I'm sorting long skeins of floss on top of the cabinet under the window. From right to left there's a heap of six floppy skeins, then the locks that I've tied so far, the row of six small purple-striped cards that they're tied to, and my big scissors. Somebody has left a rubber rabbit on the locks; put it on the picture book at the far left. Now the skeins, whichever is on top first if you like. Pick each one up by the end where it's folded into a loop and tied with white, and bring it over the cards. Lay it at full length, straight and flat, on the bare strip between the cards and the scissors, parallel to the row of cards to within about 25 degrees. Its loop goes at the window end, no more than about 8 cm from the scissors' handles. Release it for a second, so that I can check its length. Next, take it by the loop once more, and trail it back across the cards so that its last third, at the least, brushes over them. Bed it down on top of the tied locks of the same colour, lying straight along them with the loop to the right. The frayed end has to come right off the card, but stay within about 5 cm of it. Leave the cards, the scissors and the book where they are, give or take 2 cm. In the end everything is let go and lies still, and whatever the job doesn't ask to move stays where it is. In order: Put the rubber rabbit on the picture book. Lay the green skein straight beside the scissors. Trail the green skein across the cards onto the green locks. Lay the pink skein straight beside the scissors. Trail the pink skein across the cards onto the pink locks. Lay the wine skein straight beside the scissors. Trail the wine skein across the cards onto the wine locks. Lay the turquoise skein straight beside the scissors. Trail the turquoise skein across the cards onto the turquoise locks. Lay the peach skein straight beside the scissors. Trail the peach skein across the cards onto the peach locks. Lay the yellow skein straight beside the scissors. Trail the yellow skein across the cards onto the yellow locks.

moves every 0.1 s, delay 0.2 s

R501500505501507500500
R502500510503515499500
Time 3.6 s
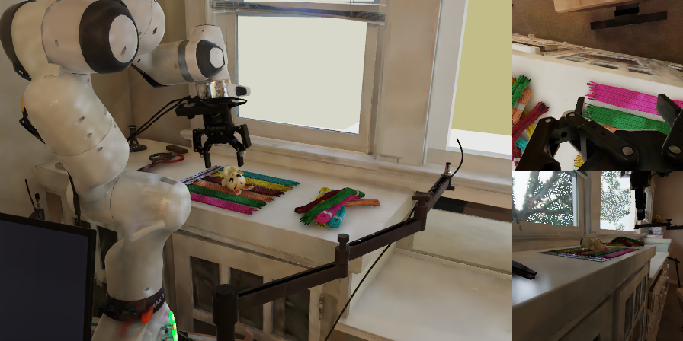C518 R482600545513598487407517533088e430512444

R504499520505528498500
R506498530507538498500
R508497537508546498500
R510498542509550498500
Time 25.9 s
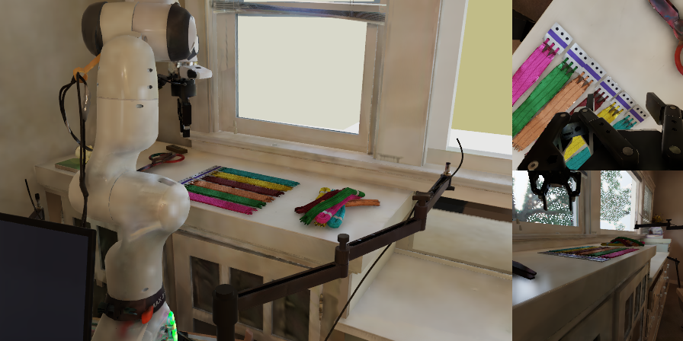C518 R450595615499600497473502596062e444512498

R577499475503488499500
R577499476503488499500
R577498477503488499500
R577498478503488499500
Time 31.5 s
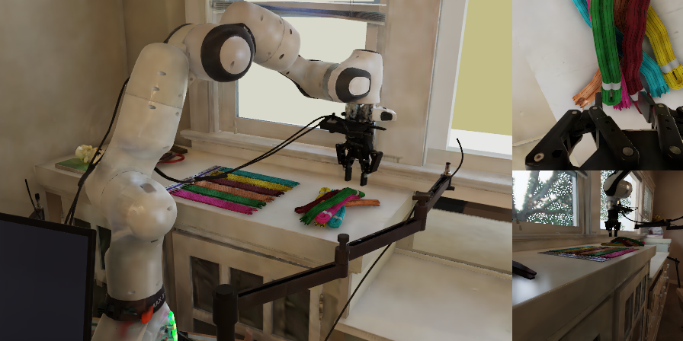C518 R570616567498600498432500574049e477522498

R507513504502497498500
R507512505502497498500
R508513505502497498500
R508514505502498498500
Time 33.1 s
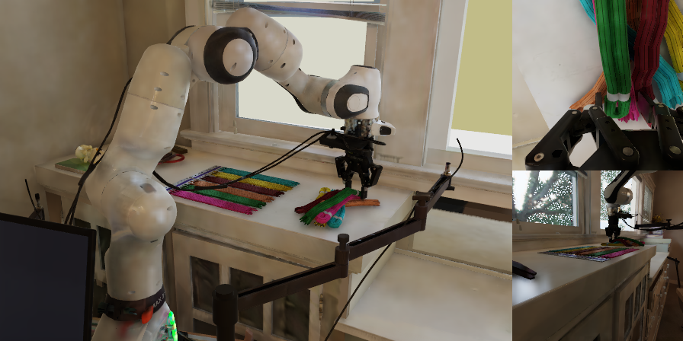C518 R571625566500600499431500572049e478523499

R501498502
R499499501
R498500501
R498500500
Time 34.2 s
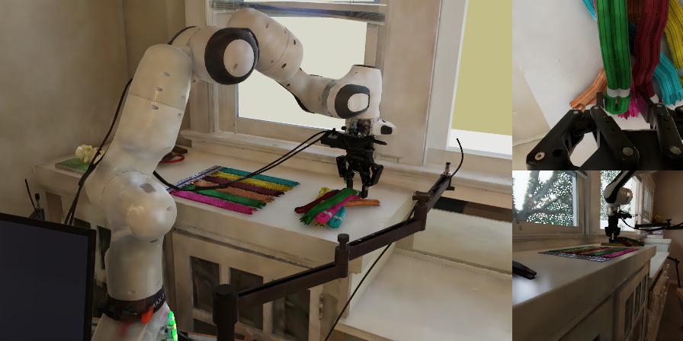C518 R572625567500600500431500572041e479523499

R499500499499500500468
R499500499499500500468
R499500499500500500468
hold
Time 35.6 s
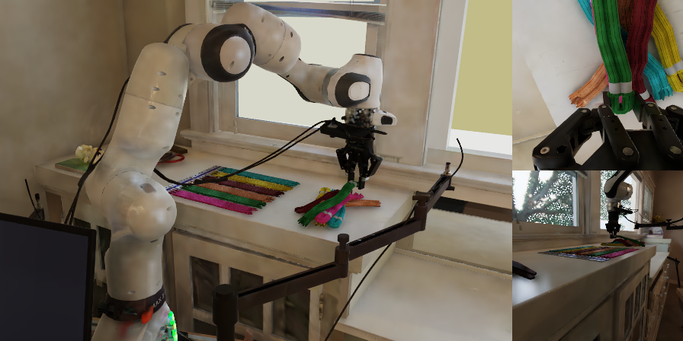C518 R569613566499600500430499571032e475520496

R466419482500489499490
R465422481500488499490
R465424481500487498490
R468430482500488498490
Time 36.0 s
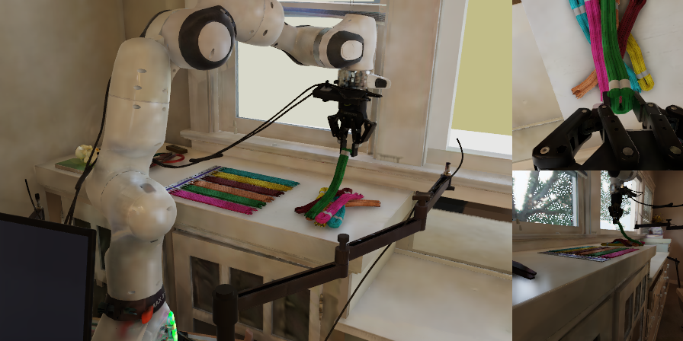C518 R562591563498600500425499566032e467515491

R471435483500488498490
R477448486499491498490
R483460489499493498490
R491477494499495499490
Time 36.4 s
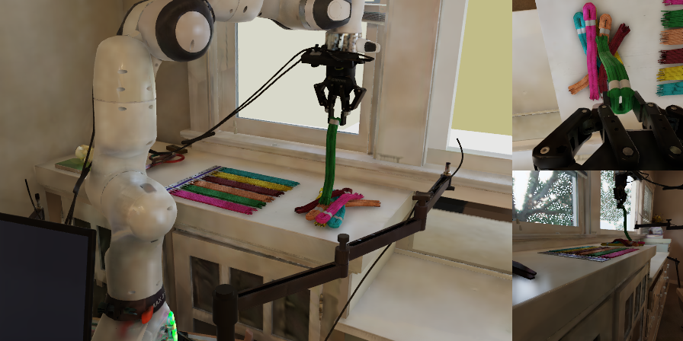C518 R552569558498600501417498556032e459511485

R497490497499497499490
R500497498
hold
hold
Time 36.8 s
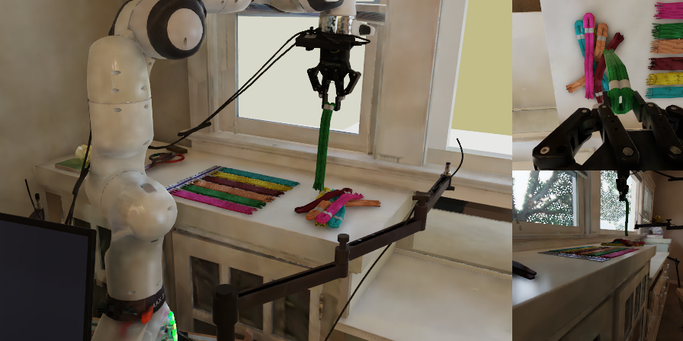C518 R549562556498600501415498552031e456510483

R502499499
R502499499
R502499499
hold
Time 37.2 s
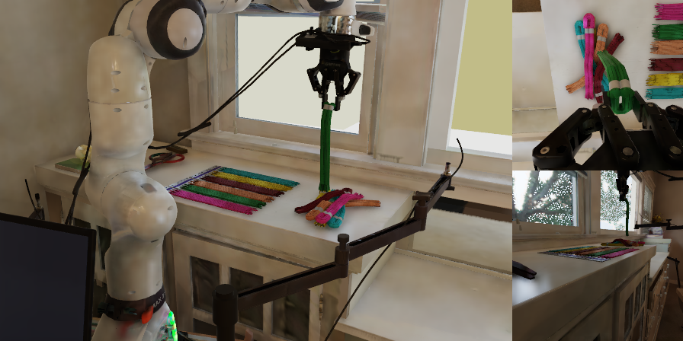C518 R549562556498600500414499552031e456510483

hold
hold
hold
hold
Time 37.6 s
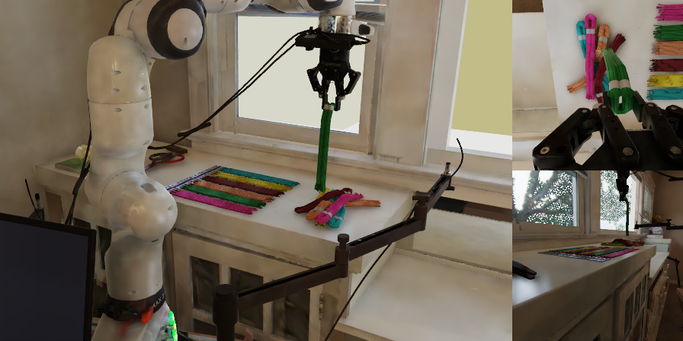C518 R549562556499600499414499552031e456510483

hold
hold
hold
hold
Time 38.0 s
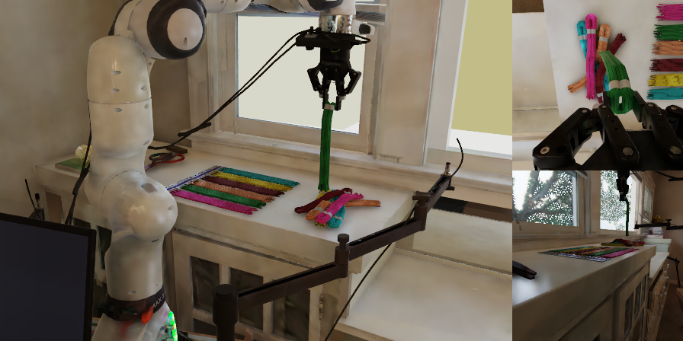C518 R549561555499600500414500552031e456510483

hold
hold
hold
hold
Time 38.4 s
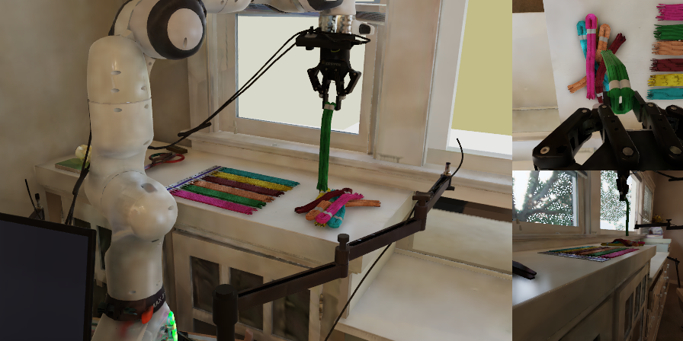C518 R549561555499600500414500552031e456510483

R489501507
R477501513
R456502523
R438503529
R423504534
R415505535
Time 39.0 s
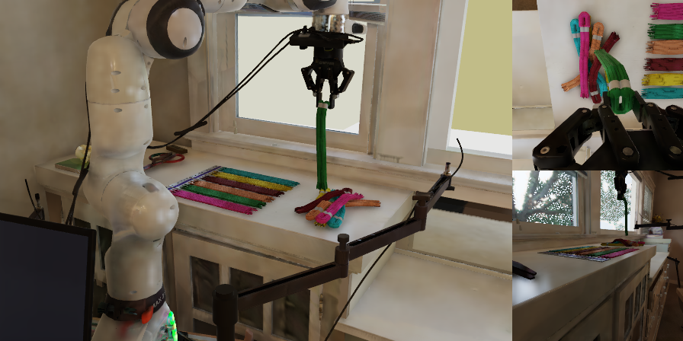C518 R543561560499600500414500551031e454509483

R413506535
R414507534
R416508534501503499490
R417509534501503500490
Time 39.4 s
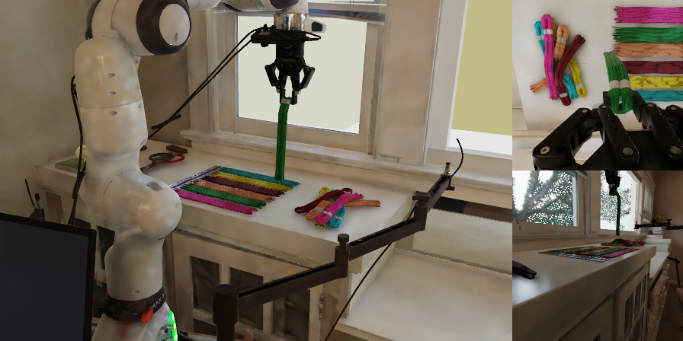C518 R519561573500600499413500550031e447508480

R417509535502503501490
R417508536502503501490
R418508536502503501490
R417507535501503501490
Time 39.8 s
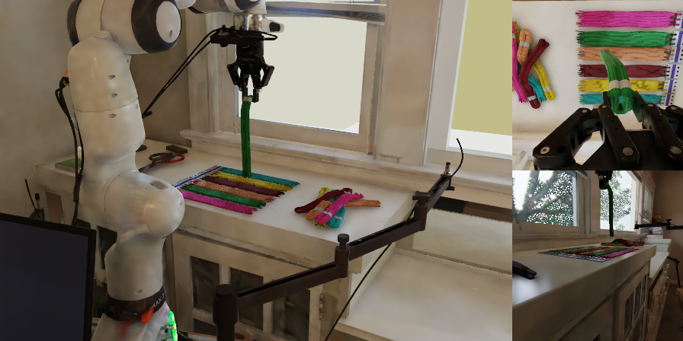C518 R494562585501600499413501550031e441507479

R416507532501503501490
R415508529501503502490
R413508523501503502490
R412508517500502503490
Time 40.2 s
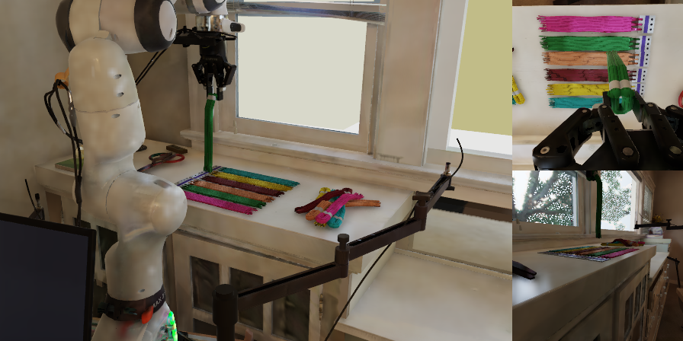C518 R469563595502600499413502550031e438508479

R412508504500502503490
R412507493500503503490
R415511485500503502490
R417515478500503502490
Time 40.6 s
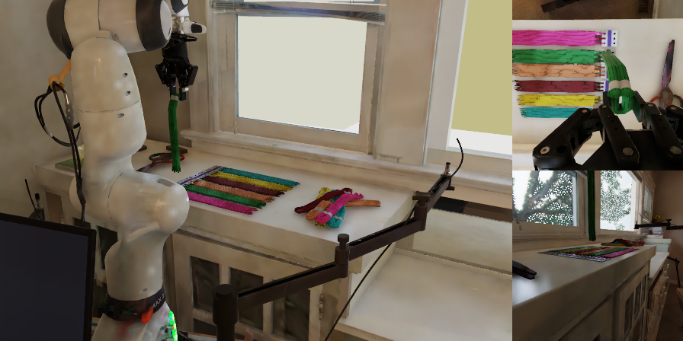C518 R439564599501600500413501550031e435508479

R444528491501503501490
R470541507501503501490
R498548522500503501490
R515551531499503502490
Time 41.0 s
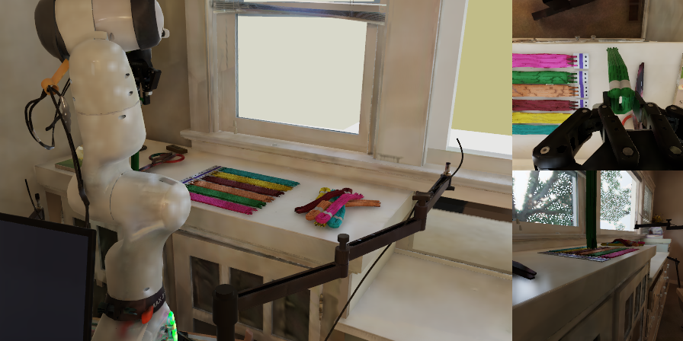C518 R418568596501600501413501549031e433508478

R524554541499503501490
R528557547499503501490
R530558550499502501490
R529558552499502502490
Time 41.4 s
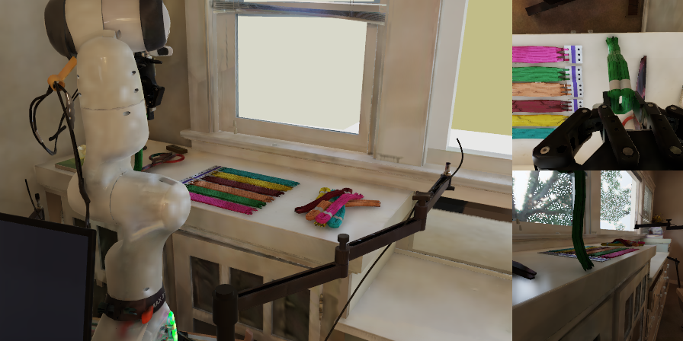C518 R422581604501600501413501550031e435509484

R528556554499502502490
R528554555499502502490
R528554556499502502490
R527554557499503502490
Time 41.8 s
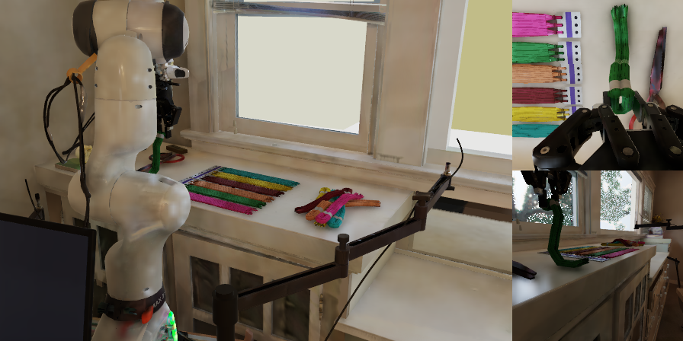C518 R432598618502600501413501550031e442513499

R527555557499503502490
R525555557499503502490
R521548551500502502490
R518540546500502502490
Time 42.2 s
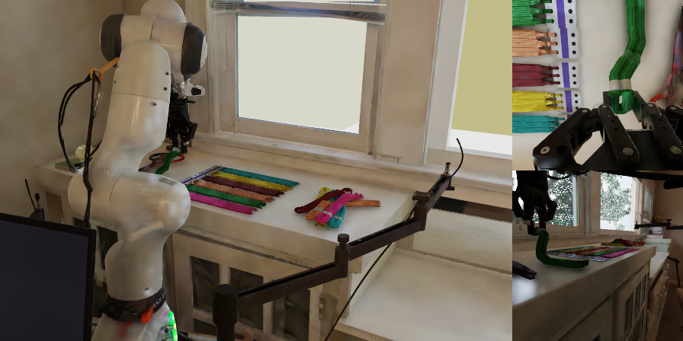C518 R441613632502600500414501550031e449521514

R513528537
R510519530
R506510520
R503505512
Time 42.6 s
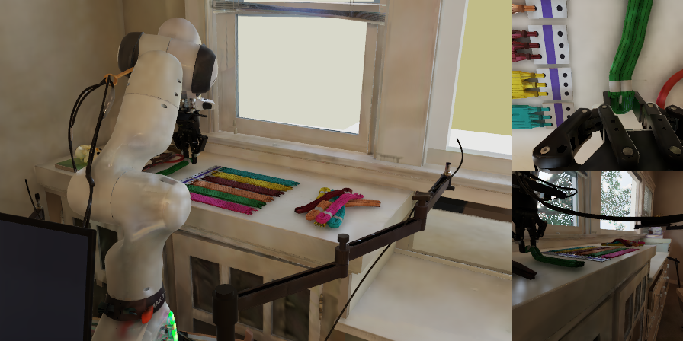C518 R447625643501600500414501551031e453531525

R502502506499501501514
R502501503499501501511
R502502501498501500511
R502503499498500500506
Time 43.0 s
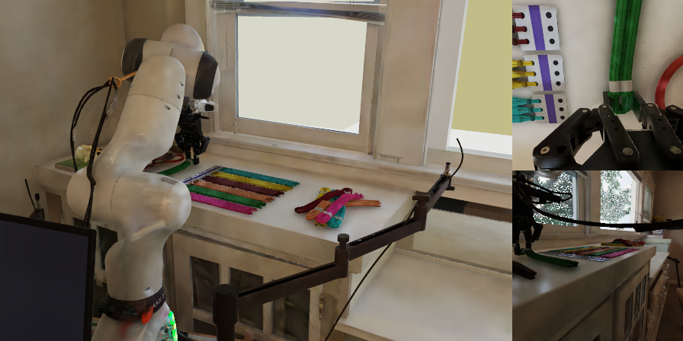C518 R448627647500600501414500552034e453534529

R501503498
R500502498
hold
hold
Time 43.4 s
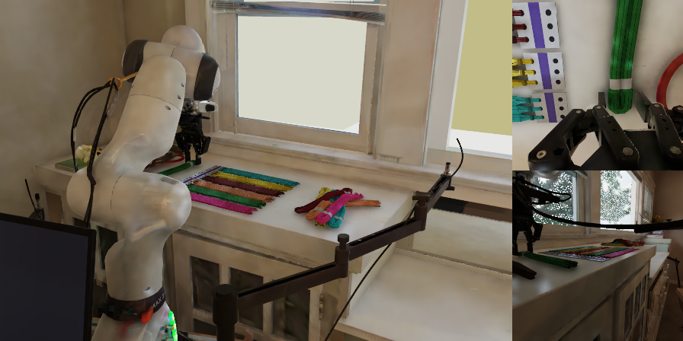C518 R448627647500600500415500552042e454535529

hold
hold
hold
hold
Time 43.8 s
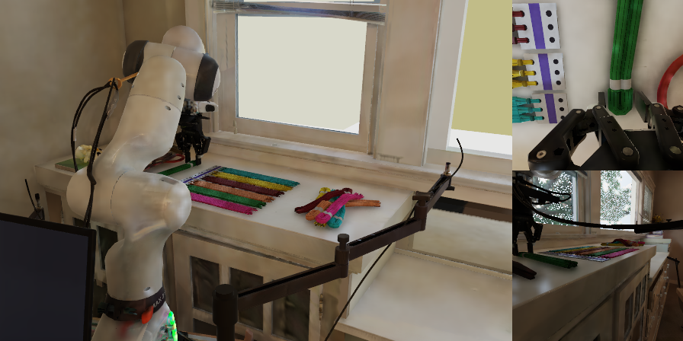C518 R448627647500600500415500552042e454535530

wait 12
R499501499
R498503498
R498503498
R498503498
R498503498
R499502498
R499502499500500500460
R500500500501500500460
R500500501501500500460
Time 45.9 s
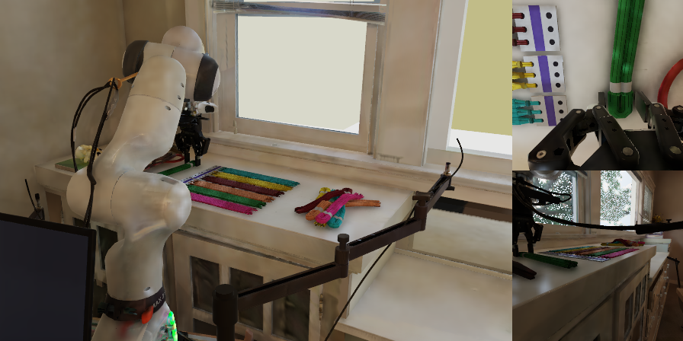C518 R448628647500600499414501551041e453535530

R500499501501500500469
R500499501501500500469
R500499501501500500469
hold
